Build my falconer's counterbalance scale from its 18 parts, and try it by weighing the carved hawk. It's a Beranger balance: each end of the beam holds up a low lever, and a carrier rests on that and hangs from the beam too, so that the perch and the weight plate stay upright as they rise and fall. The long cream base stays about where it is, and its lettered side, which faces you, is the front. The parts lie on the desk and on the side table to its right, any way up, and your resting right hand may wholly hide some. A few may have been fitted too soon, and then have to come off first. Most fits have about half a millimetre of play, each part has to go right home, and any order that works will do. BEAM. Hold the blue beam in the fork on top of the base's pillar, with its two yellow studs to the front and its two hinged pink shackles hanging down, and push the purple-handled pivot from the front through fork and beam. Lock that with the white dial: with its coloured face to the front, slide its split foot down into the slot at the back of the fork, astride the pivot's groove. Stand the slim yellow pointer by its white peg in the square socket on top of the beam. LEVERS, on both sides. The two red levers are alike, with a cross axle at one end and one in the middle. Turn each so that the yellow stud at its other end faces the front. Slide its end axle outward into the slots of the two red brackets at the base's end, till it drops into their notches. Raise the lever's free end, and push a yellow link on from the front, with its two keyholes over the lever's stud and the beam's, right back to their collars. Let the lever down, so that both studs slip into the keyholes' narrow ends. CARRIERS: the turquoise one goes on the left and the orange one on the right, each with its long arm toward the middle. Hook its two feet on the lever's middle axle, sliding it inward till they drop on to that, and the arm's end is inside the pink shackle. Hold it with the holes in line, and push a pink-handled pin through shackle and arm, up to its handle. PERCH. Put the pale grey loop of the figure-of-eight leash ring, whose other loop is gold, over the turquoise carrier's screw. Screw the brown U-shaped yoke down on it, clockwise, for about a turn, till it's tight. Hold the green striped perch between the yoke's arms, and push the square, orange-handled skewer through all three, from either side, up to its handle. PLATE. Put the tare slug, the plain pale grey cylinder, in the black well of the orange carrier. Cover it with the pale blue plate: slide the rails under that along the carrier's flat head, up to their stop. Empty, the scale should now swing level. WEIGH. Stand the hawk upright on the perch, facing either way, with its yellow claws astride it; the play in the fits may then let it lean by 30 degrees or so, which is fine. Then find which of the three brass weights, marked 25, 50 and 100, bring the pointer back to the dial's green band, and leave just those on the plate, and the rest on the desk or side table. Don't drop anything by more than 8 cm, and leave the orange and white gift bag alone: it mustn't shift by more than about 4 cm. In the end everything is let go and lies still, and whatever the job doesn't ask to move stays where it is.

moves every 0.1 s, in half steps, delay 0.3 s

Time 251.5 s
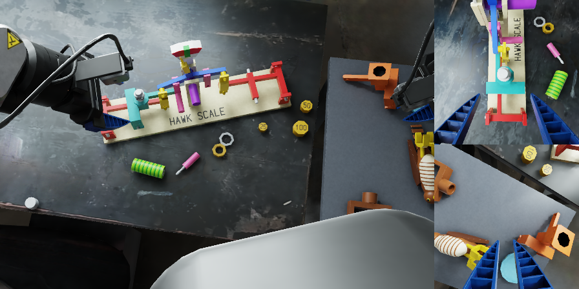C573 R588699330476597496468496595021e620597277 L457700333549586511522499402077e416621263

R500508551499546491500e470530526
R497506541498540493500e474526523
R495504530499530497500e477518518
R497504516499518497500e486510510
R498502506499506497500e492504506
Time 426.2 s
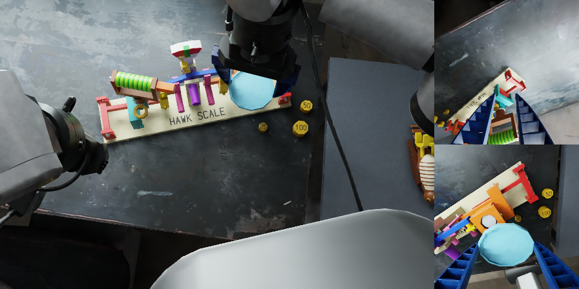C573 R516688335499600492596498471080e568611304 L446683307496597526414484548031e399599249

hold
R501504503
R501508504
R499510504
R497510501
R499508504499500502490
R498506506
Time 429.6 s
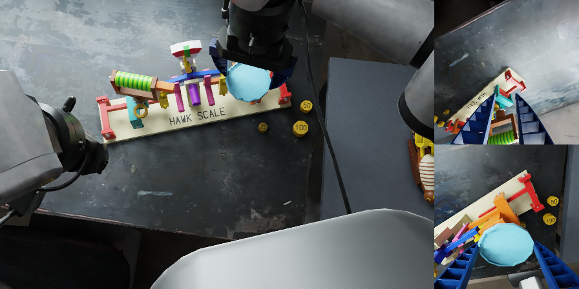C573 R515690340498600493596500470084e564610304 L446683307496597526414484548031e399599249

hold
R499502491500488500500
R497506482499478502500
R499506477499472502500
R503504478500472500500
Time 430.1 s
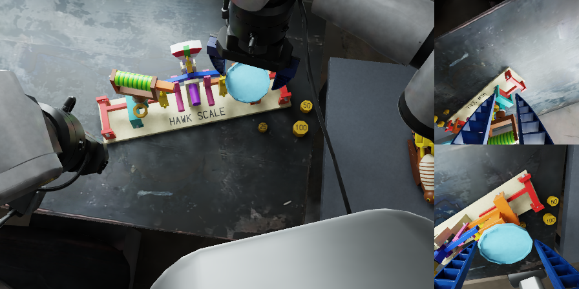C573 R515690340498600493596500472089e565610304 L446683307496597526414484548031e399599249

R506502477500470500500
R507502477501470498500
R509502486501484498500
R508502488500486500500
R510502489500482500500
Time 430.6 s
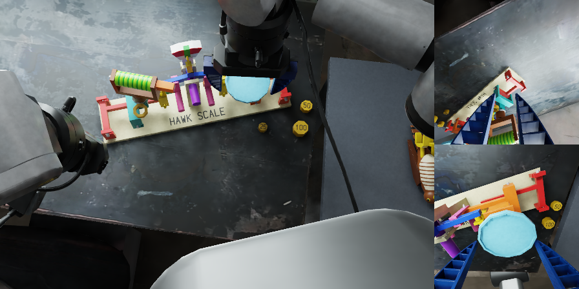C573 R514690335498600493600501497089e567610304 L446683307496597526414484548031e399599249

R509502486501482498500
R507500492499492497500
R509500492499492497500
R509502492500488500500
R508502488500484500500
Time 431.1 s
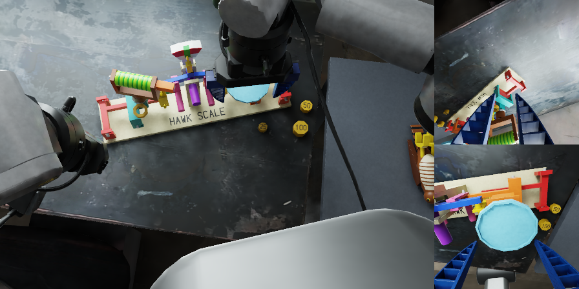C573 R515690332499600493599501511089e569610304 L446683307496597526414484548031e399599249

R509502490500486500500e510490501
R506500494500492500463e506490502
R504498501501498498463
R500500500500500500476
R501500498500500500495
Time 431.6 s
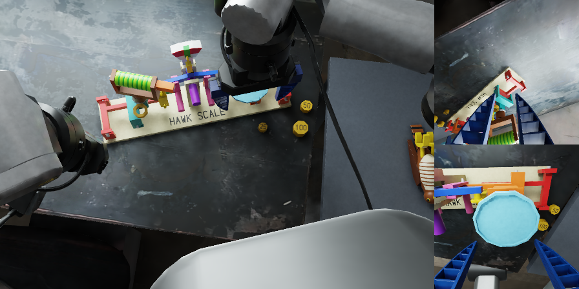C573 R517691329501600492598501521082e570610304 L446683307496597526414484548031e399599249

hold
hold
hold
hold
hold
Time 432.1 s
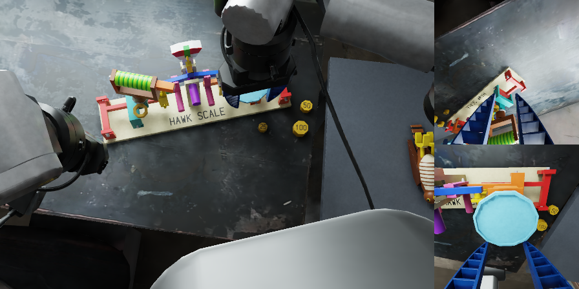C573 R517690329501600493598501522052e570609304 L446683307496597526414484548031e399599249

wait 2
R501500504
R500500506
R499500508
R496500507
R495498509
R495498509
R497498510
R498500508
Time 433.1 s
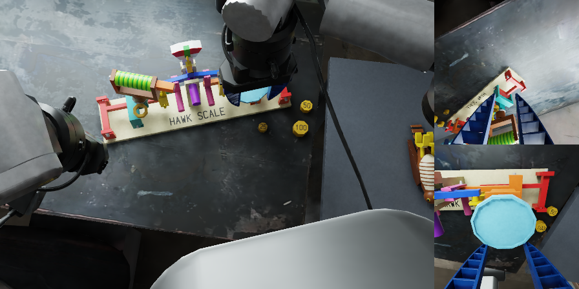C573 R517691331501600493598501522052e570609304 L446683307496597526414484548031e399599249

R498498508
R496498507
R495498509
R498498508
R498498508
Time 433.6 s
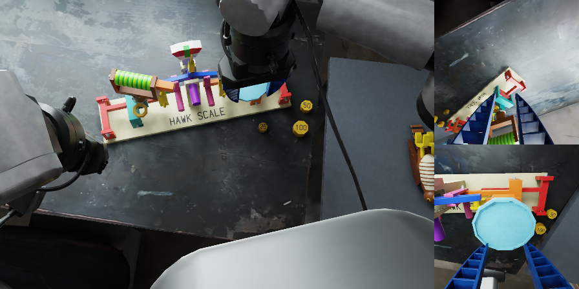C573 R517691332501600493598501522052e569609304 L446683307496597526414484548031e399599249

R498500508
R498500508
R497498510
R495498509
R496498507
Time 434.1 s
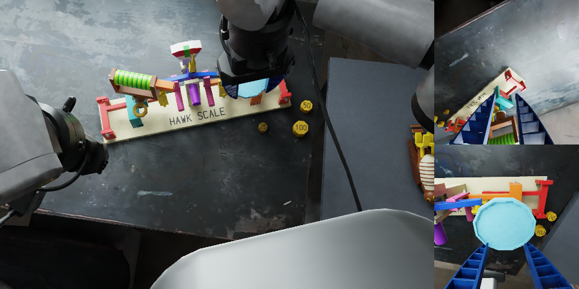C573 R516691334501600493598501522052e567609304 L446683307496597526414484548031e399599249

R498498508
R498498508
R496498507
R496498507
R498498508
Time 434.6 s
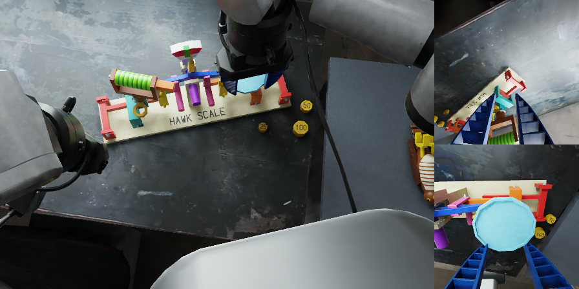C573 R516691336501600493598501522052e565609304 L446683307496597526414484548031e399599249

R498498508
R496500505
R497500503
hold
hold
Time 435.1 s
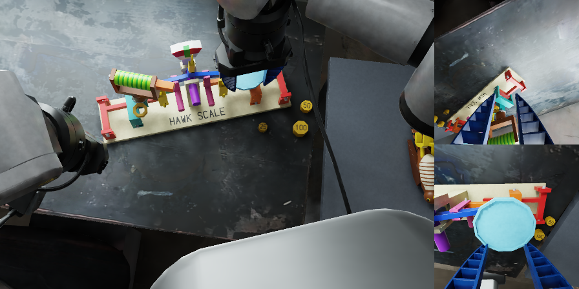C573 R516691338501600493598501522052e564609304 L446683307496597526414484548031e399599249

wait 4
R502498494
R504498489
R504494489
R505492491
R504480495
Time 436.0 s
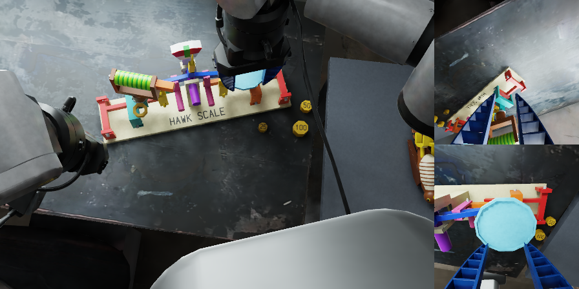C573 R515690338501600493598501522052e563609304 L446683307496597526414484548031e399599249

R501470498
R497456503
R496448505
R499464504
R499486502
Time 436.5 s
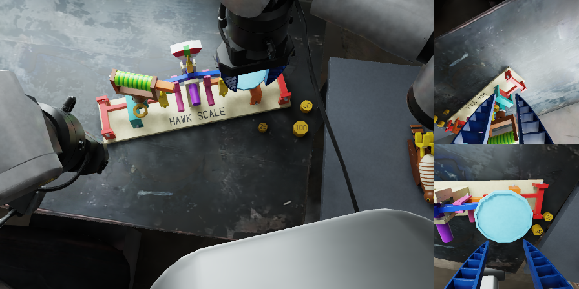C573 R516686336501600492598500522052e565607305 L446683307496597526414484548031e399599249

hold
hold
hold
hold
R506498500e508498501
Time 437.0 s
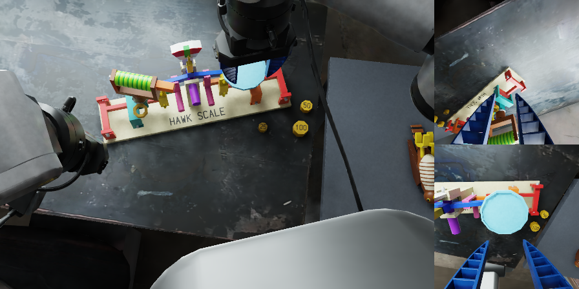C573 R516680337501600493598501522052e566604305 L446683307496597526414484548031e399599249

R526498504504498501500e528494499
R554498509506494500500e556488497
R580500507506490500500e578482492
R597500498506488500500e596474483
R611502483506486500500e608470472
R616504466503486499500e609466462
R613504450499486497500e601464453
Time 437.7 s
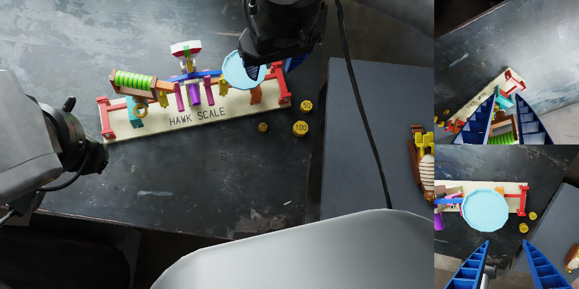C573 R527679338500600497596501527052e578601303 L446683307496597526414484548031e399599249

R601504440499488497500e590464449
R585504439496492499500e575466451
R564504445496494499500e555474459
R539502464e532484473
R516502482e514494488
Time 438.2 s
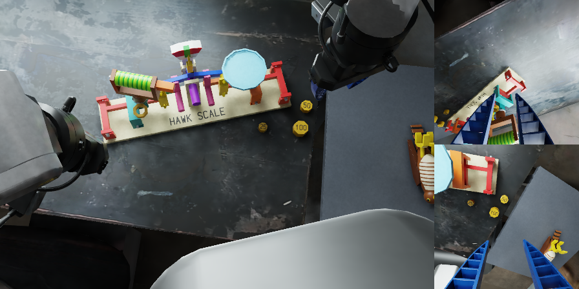C573 R551679330501600499593500537052e600593295 L446683307496597526414484548031e399599249

R504502495
hold
hold
hold
R521518494496504501500e509504492
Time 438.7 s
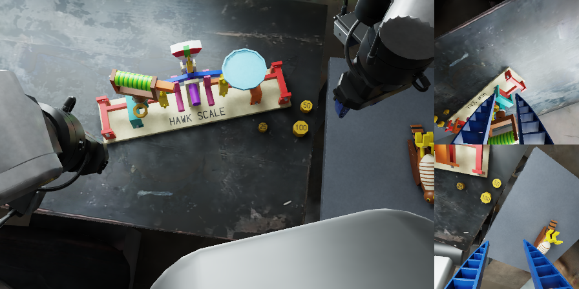C573 R560679322501600497592500540052e608589289 L446683307496597526414484548031e399599249

R578558479489522503500e533506469
R653596457483542501500e559504441
R711608434483552494500e566496425
R716590425489550490500e555488427
R661554439493534489500e536486448
R576522468496514492500e514494477
R515504492
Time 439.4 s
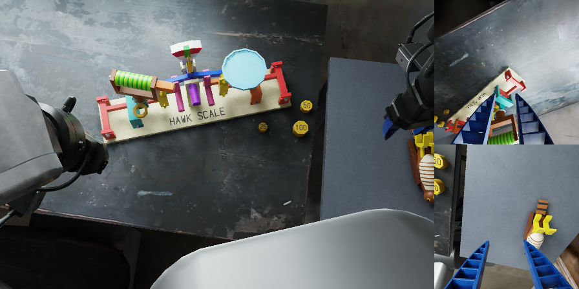C573 R589697313498599489599504514052e618589279 L446683307496597526414484548031e399599249

hold
hold
hold
hold
hold
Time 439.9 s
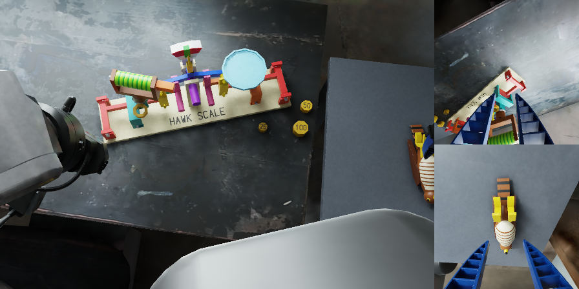C573 R604702307501599486600500504052e622588273 L446683307496597526414484548031e399599249

hold
R500512500502500501507
R501522498502500501507
R500528494502498501505
R502528492
R502528492503500499500
R502528494
R501528492
R501528492500498500500
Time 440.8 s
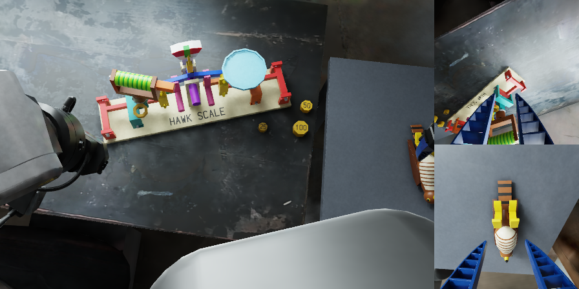C573 R604706307500599489600500505059e622590274 L446683307496597526414484548031e399599249

R504528495
R504528495
R504526495
R504526495
R504522495
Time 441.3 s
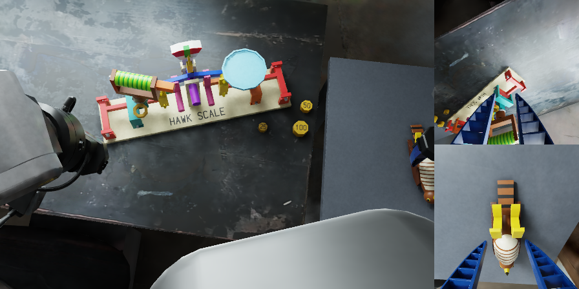C573 R603713306501599490600500506059e621593275 L446683307496597526414484548031e399599249

R504518495
R503512497
R503510499
R503506499
R503502497
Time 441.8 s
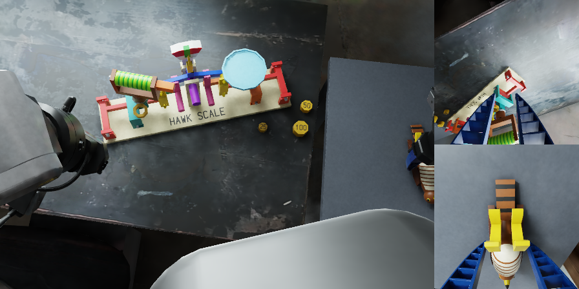C573 R604718306501599490600500506059e620597276 L446683307496597526414484548031e399599249

R503502499498500499460
R503502499500500500460
R503500499500500500460
R501500498500500500460
R501500498500500500460
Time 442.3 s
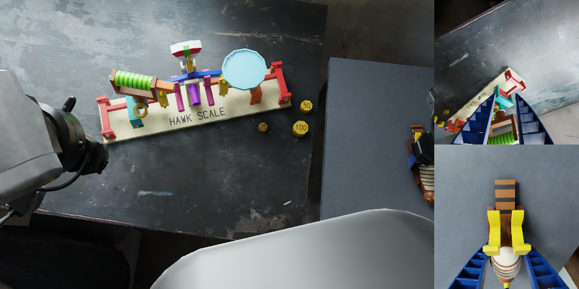C573 R604719306501599490600500506046e620597276 L446683307496597526414484548031e399599249

hold
R501490498
R501480498
R501460503
R498442506
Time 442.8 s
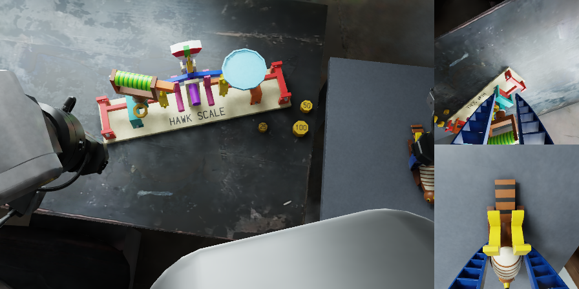C573 R604719306501599490600500506046e620596276 L446683307496597526414484548031e399599249

R497434510
R496434507
R496460507
R496484507
R495496503
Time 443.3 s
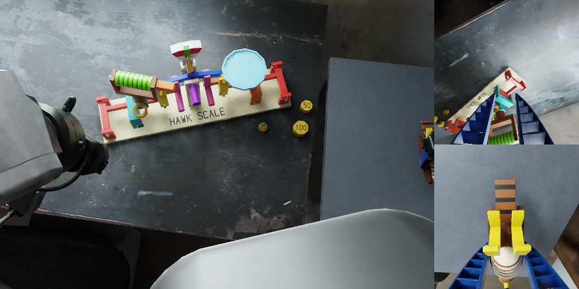C573 R605708305501599489600500506046e622590273 L446683307496597526414484548031e399599249

R497496503
R497496503
R499496504
R499498504
hold
hold
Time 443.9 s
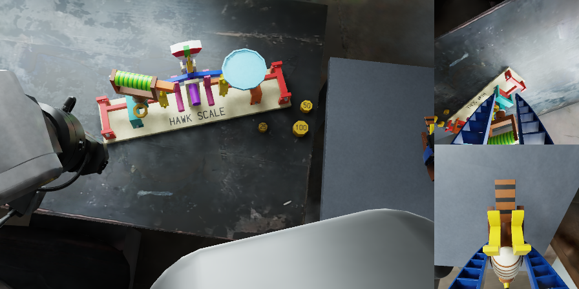C573 R604704305501599489600500506046e623588272 L446683307496597526414484548031e399599249

R488500498e499504504
R458504488495498503490e494512513
R418508475490494505490e488522523
R385506465490492505490e481530532
R366500459490490505490e478534537
R360494451490488505490e472538539
R363486449494486504490e468540540
